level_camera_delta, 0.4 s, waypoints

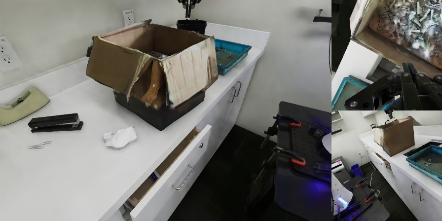R 74 120 645, -1 100 0, -98 -1 18, 5. Camera 439, -1 64 76, 100 1 0

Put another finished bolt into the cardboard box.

R436534451500500499495
